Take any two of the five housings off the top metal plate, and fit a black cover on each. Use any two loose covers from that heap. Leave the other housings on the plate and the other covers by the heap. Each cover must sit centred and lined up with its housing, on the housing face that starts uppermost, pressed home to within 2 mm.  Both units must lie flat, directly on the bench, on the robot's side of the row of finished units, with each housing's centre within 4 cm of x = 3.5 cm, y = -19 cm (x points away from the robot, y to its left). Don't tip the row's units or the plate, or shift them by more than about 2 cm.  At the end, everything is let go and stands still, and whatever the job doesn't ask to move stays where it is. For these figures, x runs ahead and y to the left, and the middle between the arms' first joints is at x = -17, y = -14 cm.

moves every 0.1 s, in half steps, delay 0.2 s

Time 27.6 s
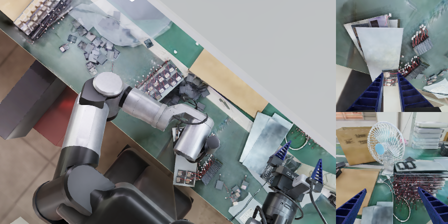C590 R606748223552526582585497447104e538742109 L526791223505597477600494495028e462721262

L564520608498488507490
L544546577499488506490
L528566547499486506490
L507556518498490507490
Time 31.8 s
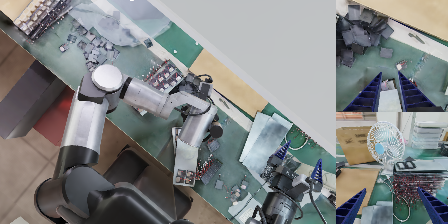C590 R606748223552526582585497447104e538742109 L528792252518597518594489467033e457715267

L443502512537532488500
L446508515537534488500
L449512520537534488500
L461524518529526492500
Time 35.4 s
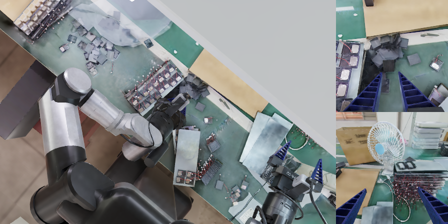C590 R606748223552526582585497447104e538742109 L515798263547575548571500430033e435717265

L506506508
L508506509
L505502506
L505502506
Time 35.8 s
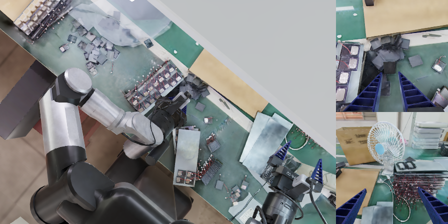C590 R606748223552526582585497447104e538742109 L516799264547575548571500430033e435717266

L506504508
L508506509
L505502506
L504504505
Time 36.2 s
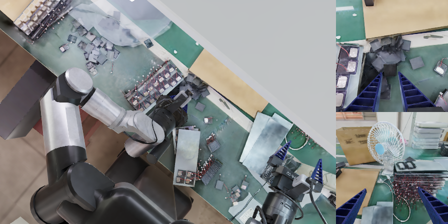C590 R606748223552526582585497447104e538742109 L517801265547575548571500430033e436717266

L505506506
L506506508
L505504506
L507504505
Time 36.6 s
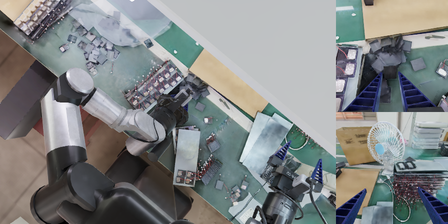C590 R606748223552526582585497447104e538742109 L517802266547575548571500430033e436718265

L505502503
L503502503
L503500503
hold
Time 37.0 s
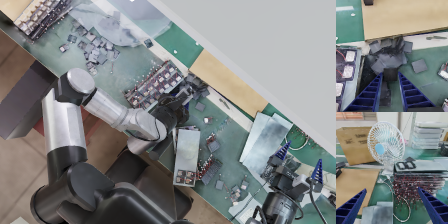C590 R606748223552526582585497447104e538742109 L518803267547575548571500430033e437718265

L503500500498500501479
L503500500498500501479
L503498500500500500487
L500500500500500500491
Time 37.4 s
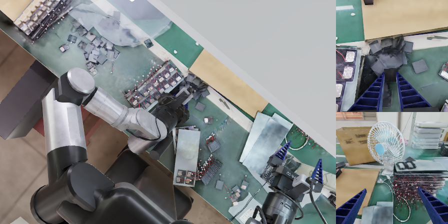C590 R606748223552526582585497447104e538742109 L518803267546575547571500430021e437718266

L500500500500500500491
L498500501500500500491
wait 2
L497490497498502501490
L494478492498504504490
L502454480494516512490
L509438467491526520490
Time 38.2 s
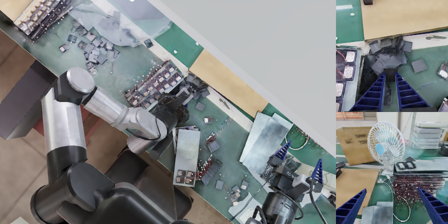C590 R606748223552526582585497447104e538742109 L517801266546576546570501429021e438715267

L539448459489534524490
L555472451487538528490
L569488452485540530490
L570500456487540531490e599490495
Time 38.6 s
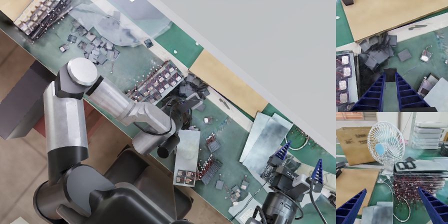C590 R606748223552526582585497447104e538742109 L522793256537589527551505414021e447708272

L568514461487540531490e601502483
L561524461487538531490
L543530481489530524490
L525536493492524522490
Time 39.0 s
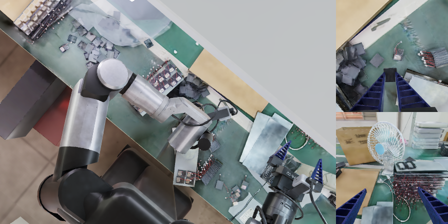C590 R606748223552526582585497447104e538742109 L534796245520598507520503402021e466706270

L507530505496512514490
L504518505499504506490
L498510504
L499504498
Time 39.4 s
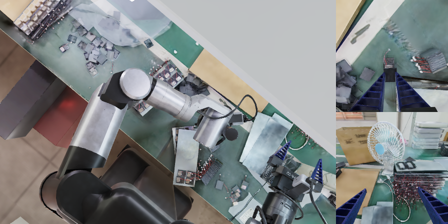C590 R606748223552526582585497447104e538742109 L537802245510599501509500400021e476707266

hold
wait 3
L503504500
L506508501
L507506499
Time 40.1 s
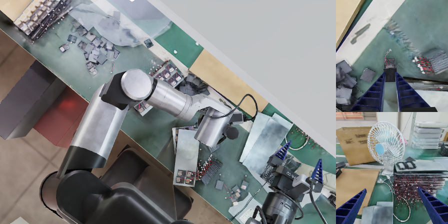C590 R606748223552526582585497447104e538742109 L537802245510600501508500400021e477707265

L507506499500498500490
L508508501
L507506499
L506508501
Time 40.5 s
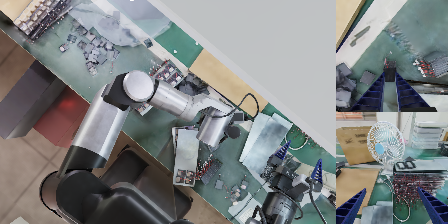C590 R606748223552526582585497447104e538742109 L539804245510600501509500400021e478708264

L507510499
L506508501
L502506499
L499508498
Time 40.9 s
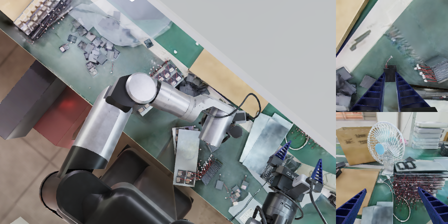C590 R606748223552526582585497447104e538742109 L540805245510600501509501400021e479709263

L499508498
L499508498
L500506500
L499506498
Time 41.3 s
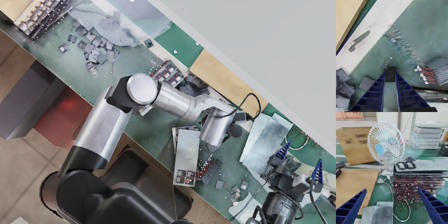C590 R606748223552526582585497447104e538742109 L540806245510600501509500400021e480709263

L499506498
L499506498
L500504500
L500504500
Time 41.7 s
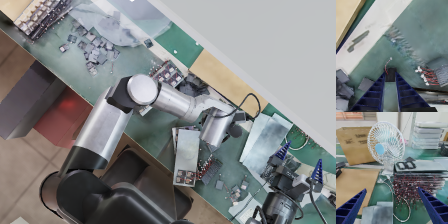C590 R606748223552526582585497447104e538742109 L540807245510600501509500400021e480710263

L500506500
L500500500
hold
L500498500
hold
L500494500
L498488501
L501490502
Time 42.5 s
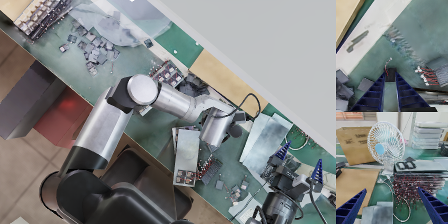C590 R606748223552526582585497447104e538742109 L540807245510600501509500400021e480710263

L503494500
hold
hold
hold
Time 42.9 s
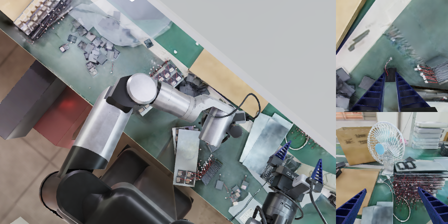C590 R606748223552526582585497447104e538742109 L540805245510600501509500400021e479708263

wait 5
L500488500
L500476500
L497454484500506500490
L495436465500508500490
L493450421499512498490
L485474386499514498490
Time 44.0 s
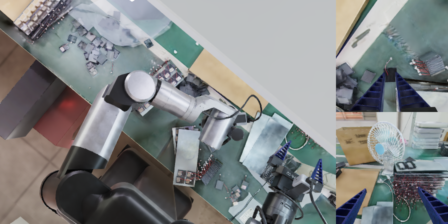C590 R606748223552526582585497447104e538742109 L539797241509600501507501400021e480706264

L480496373498516501490
L481504387500516500490e528538462
L486510424500514500490e516534469
L487514449498510501490
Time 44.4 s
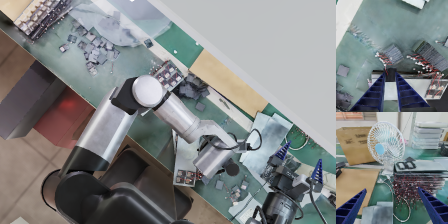C590 R606748223552526582585497447104e538742109 L537793219510599501497501400021e484707261

L493514482
L494514489
L497510497
L497506497
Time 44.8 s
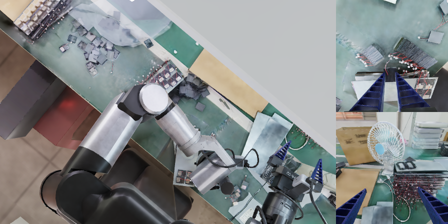C590 R606748223552526582585497447104e538742109 L536795213510599500493501400021e487711257

L499504498
L499504498
L499504498
L497504497
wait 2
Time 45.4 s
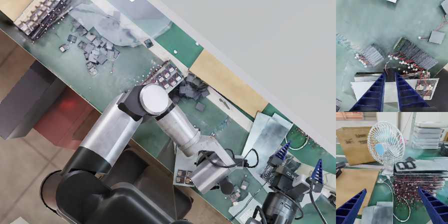C590 R606748223552526582585497447104e538742109 L536796213510600500493501400021e487711257

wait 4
L500504500
L500510500
L498512501
L498512501
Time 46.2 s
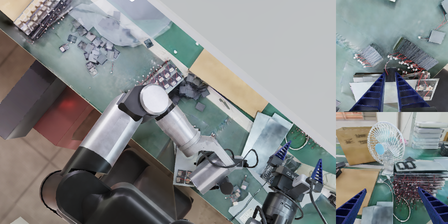C590 R606748223552526582585497447104e538742109 L536797212510600500493501400021e487712257

L500512500
L499512498
L500506500
L500506500
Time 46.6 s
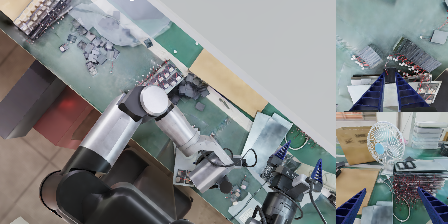C590 R606748223552526582585497447104e538742109 L535800212510600500493501400021e486713256

L500510500
L497512500500498500490
L498508501
L500508500
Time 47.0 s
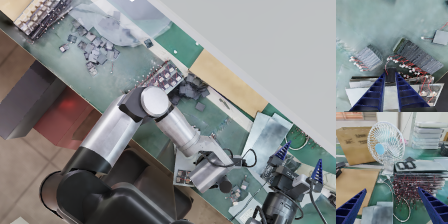C590 R606748223552526582585497447104e538742109 L535801212510600500493501400021e486714255

L500510500
L499512498
L500506500
L499506498498498501490
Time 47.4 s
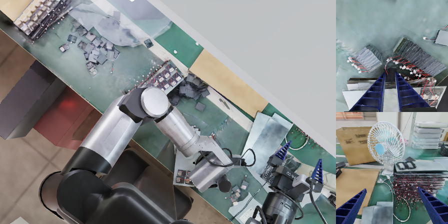C590 R606748223552526582585497447104e538742109 L535803212510599500494501400021e486715255

L499510498
L500512497
L499506498
L499504496
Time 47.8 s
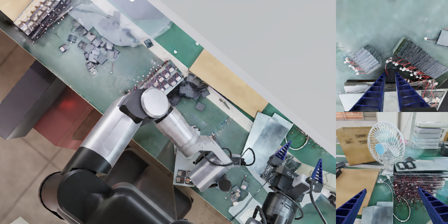C590 R606748223552526582585497447104e538742109 L535805212510600499495500400021e486715254

L498504491500498500490
L498506488
L498504491
L498500491
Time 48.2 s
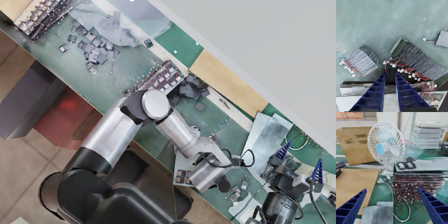C590 R606748223552526582585497447104e538742109 L535806210510600499495500400021e486716253

L497500490500498500490
L497500493
L497500493
L498500491
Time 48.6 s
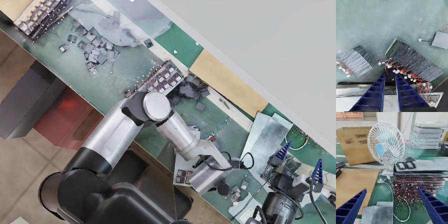C590 R606748223552526582585497447104e538742109 L535806208510600499496499400021e487717252

L498500488500498500490
L498500494
L497500493
L498500491
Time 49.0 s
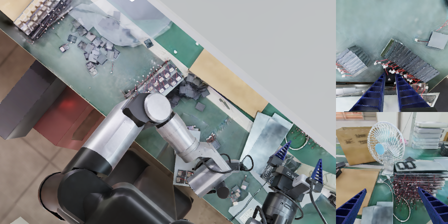C590 R606748223552526582585497447104e538742109 L535806206510599499497499400021e487718251

L497500490
L497500493
L497500493
L499500496
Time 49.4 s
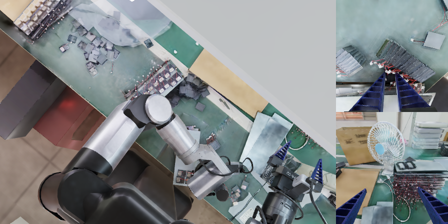C590 R606748223552526582585497447104e538742109 L535806205510599499497499400021e488718251

hold
hold
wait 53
L500502500500500500514
L500502500500498500509
